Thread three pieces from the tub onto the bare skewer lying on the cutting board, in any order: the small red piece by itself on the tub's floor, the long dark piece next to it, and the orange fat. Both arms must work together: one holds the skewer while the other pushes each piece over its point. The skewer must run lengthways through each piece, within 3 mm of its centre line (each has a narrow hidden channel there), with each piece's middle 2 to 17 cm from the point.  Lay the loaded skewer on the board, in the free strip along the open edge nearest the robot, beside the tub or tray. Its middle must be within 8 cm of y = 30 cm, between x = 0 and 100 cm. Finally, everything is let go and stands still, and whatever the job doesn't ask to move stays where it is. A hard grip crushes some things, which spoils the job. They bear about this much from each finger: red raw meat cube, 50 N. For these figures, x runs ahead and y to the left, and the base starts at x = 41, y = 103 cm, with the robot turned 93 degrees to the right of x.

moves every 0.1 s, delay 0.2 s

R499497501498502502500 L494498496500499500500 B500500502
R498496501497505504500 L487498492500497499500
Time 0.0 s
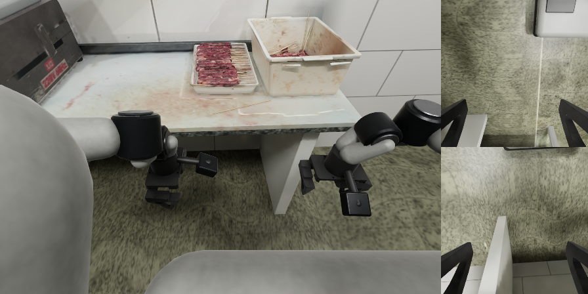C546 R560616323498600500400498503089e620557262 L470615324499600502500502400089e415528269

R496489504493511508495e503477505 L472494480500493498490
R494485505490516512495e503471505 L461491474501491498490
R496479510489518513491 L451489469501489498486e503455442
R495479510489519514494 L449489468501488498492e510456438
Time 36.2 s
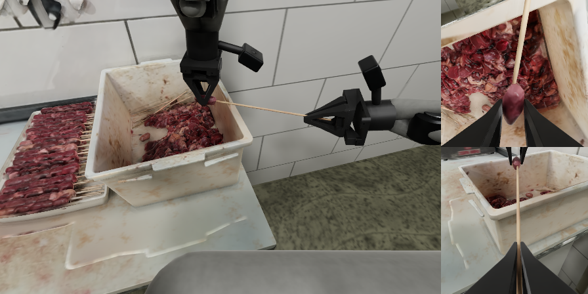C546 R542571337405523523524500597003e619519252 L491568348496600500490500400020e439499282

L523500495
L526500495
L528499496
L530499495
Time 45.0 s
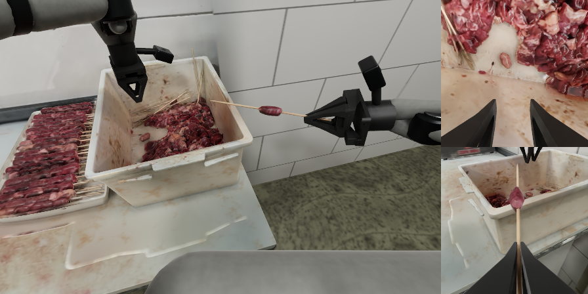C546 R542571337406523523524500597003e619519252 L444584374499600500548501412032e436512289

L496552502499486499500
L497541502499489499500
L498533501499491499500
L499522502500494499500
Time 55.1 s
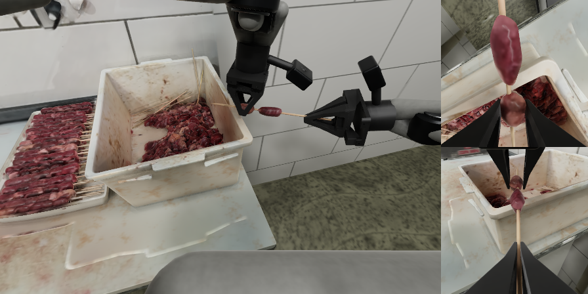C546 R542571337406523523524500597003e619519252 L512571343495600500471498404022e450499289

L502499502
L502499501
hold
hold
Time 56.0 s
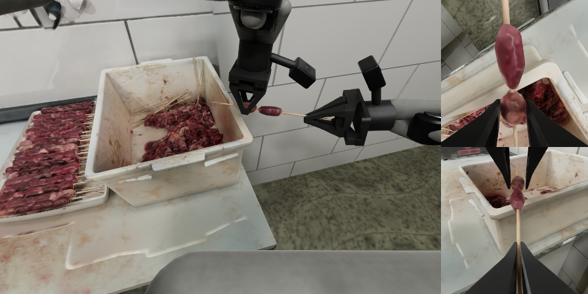C546 R542571337406523523524500597003e619519252 L513570344496600501471500404029e450499289

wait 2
L494495501
L489490502
L475483507499496500500
L463478512498493499500
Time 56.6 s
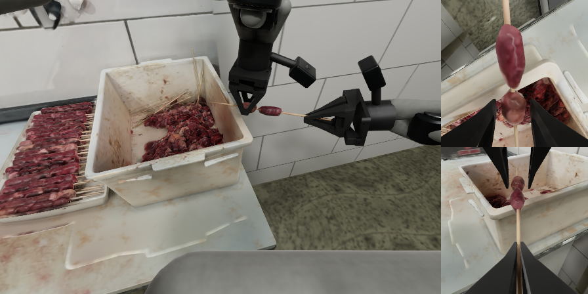C546 R542571337406523523524500597003e619519252 L513570344496600501470500405032e449498288

L452485520497484498500
L446495525496477497500
L447505523494475497500
L449509521493475496500
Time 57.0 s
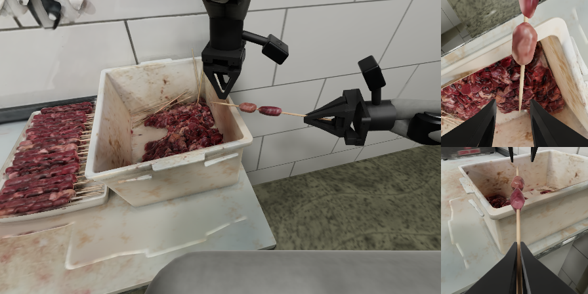C546 R542571337406523523524500597003e619519252 L499563350498600499483498401032e445497284

L456514518493474496500
L461518516493474496500
L470527512492474495500
L476531510493474495500
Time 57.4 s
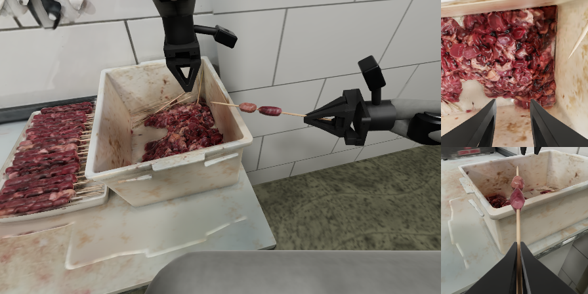C546 R542571337406523523524500597003e619519252 L479567360504600492519491402032e442501286

L484538508493475496505
L486541508493474496505e505524519
L489545506493474495506
L491546505493474496500
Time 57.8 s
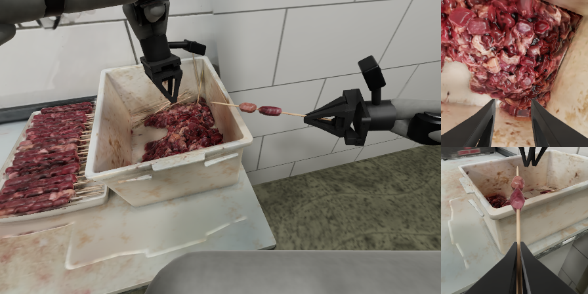C546 R542571337406523523524500597003e619519252 L469579365514598486553481418035e442510292

L492544503494476496500
L493542502494478496500
L495534501495482497500
L496528501495486497500
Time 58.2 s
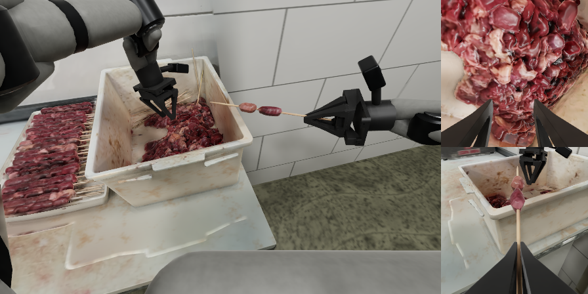C546 R542571337406523523524500597003e619519252 L464595368525596486577472443039e443521299

L500518500497491498500e509508506
L500511500498494499500e508501504
L501504500
L502500502
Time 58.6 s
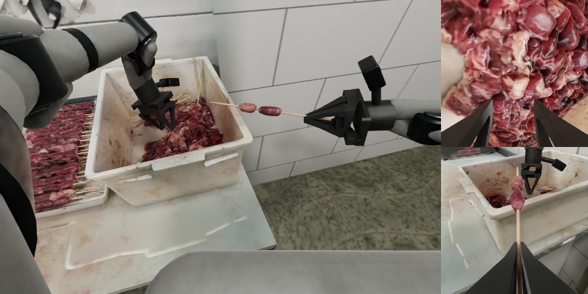C546 R542571337406523523524500597003e619519252 L462605368531594486586466461039e445528302

hold
hold
hold
hold
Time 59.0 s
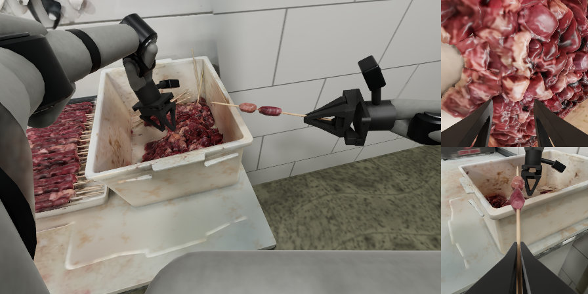C546 R542571337406523523524500597003e619519252 L463605369531594486586466462039e446528302

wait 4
L502504498
L504508497
L505511497
L506513496
L506510497
L506508498e504499501
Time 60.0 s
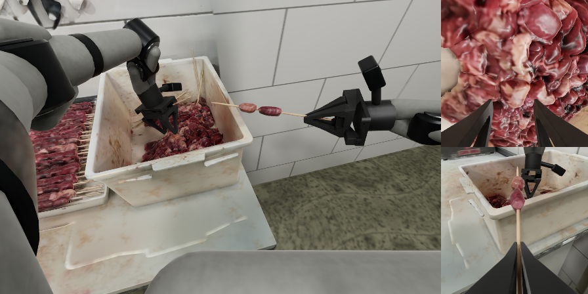C546 R542571337406523523524500597003e619519252 L463609368530595486586467461039e446529302

L503505499e506496501
L499504500
L502504500
L503506499
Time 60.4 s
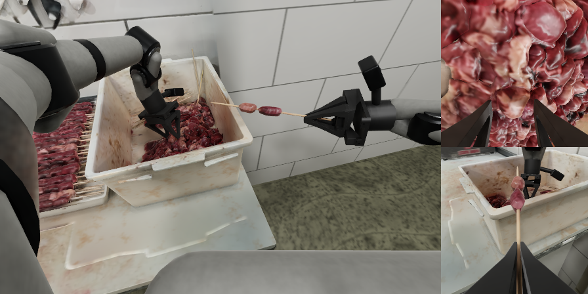C546 R542571337406523523524500597003e619519252 L465611367531594486586466462039e446530303

L503505498
L504506498
L504508498e504500501
L503508497e505500501
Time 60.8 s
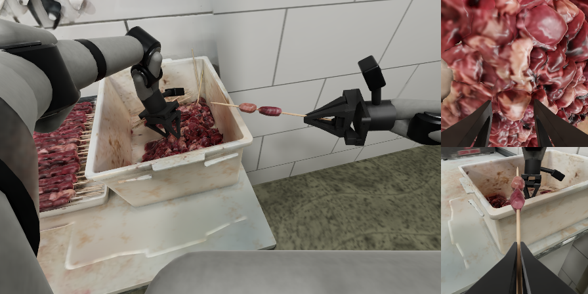C546 R542571337406523523524500597003e619519252 L465612368530595487586467461039e447529303

L504507497
L503506496
L503506496
L503506496
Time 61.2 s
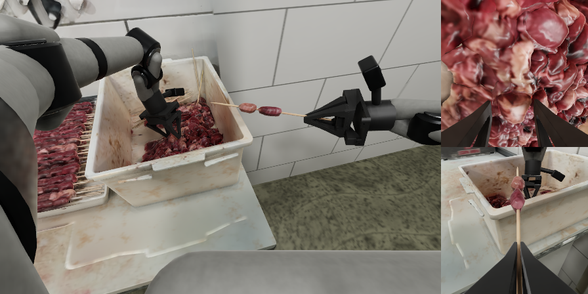C546 R542571337406523523524500597003e619519252 L465612368531594488586467461039e448529303

L502506496
L502506496
L503506496
L502505496
L502505496
L502505496
L501505496
L501505496
L501506496
L501505496
L501505496
L501506496499500500494
L501505496499500500494
L500505496498500500488
L499505496498500500488
L499505496499500500488
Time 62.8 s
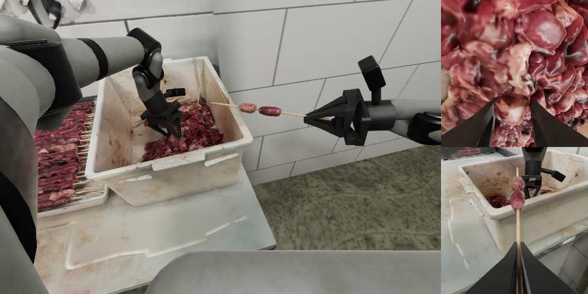C546 R542571337406523523524500597003e619519252 L466612368531594488586467461032e448529303

L499505496499500500488
L498505496498500500488
L499505496498500500494
L500505496499500500494
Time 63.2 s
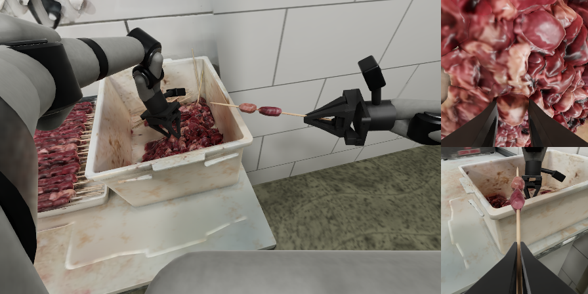C546 R542571337406523523524500597003e619519252 L466612368531594488586467461028e448529303

L501498496499500500494
L500490496498499500504
L503478497500504500500
L504467499502508500500
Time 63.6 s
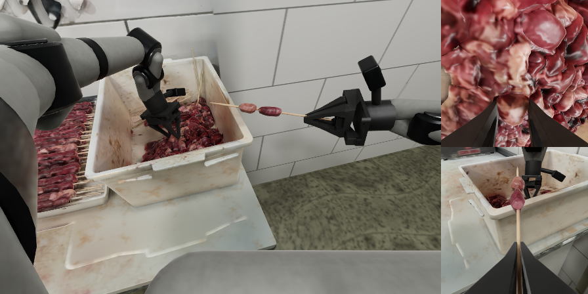C546 R542571337406523523524500597003e619519252 L466612368530595487586467461028e448528303

L506457501505518502500
L502453502507524504500
L504454500508526503500
L505455499508526503500
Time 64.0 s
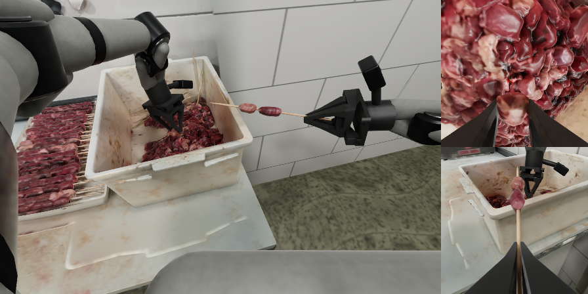C546 R542571337406523523524500597003e619519252 L469602366525595483578470445028e448521300

L503460495508526503500
L504464494508527503500
L504467491507527504500
L503470490507526504500
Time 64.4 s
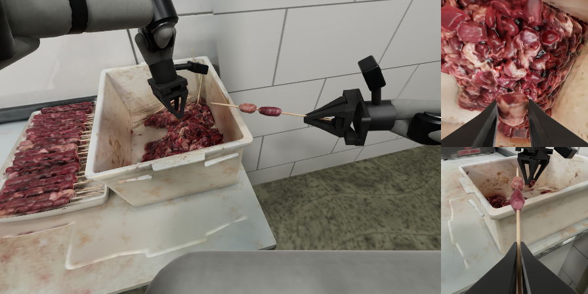C546 R542571337406523523524500597003e619519252 L472588364515598485551480416028e446509294

L505472488508526503500
L504473487508526503500
L504474486507526504500
L505475487507525504500
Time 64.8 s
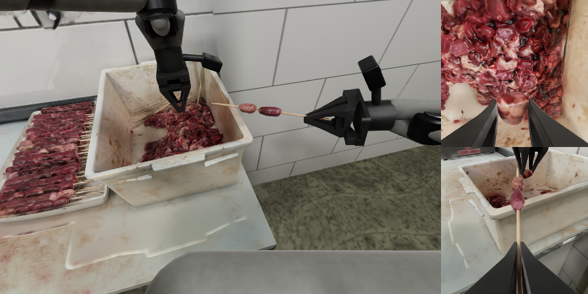C546 R542571337406523523524500597003e619519252 L476579359505599491514490402028e442501285

L510478488506521503500
L513482489505517502500
L517487491504510501500
L520492493502504501500
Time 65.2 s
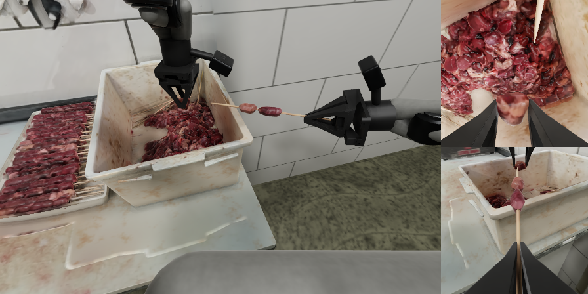C546 R542571337406523523524500597003e619519252 L480573353499600498481498402028e440496278

L516494496
L514495498
L509494500
L504494502
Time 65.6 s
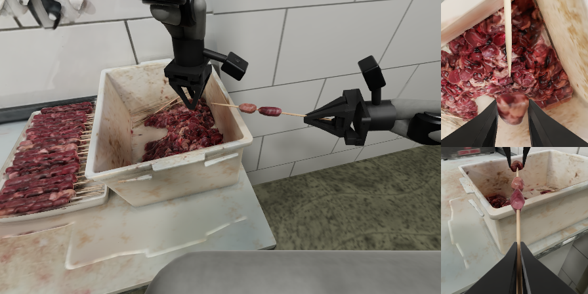C546 R542571337406523523524500597003e619519252 L485571350498600499475498403028e441494277

L502494503
L501494503
L501494502
L501495502
L501496501
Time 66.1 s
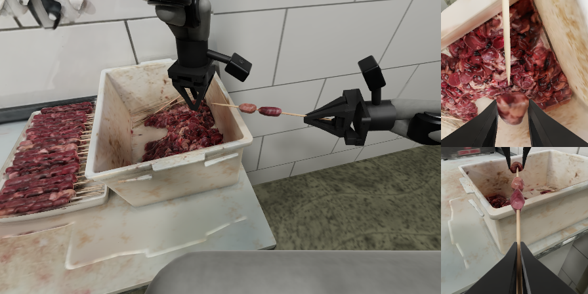C546 R542571337406523523524500597003e619519252 L486571350497600499475498403028e442494277

L501498501
hold
hold
hold
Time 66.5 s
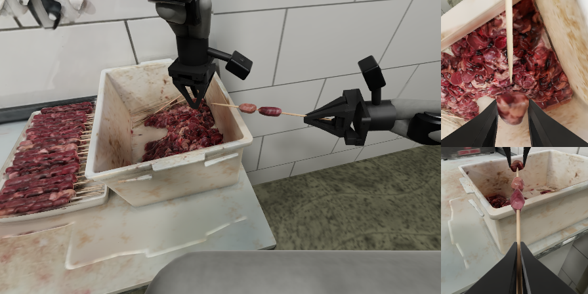C546 R542571337406523523524500597003e619519252 L487570350498600500475499403028e442494277

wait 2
L502498500
L504497500500499500500
L505496499
L507496499500499499500
L508497498
L509499498
L510500498
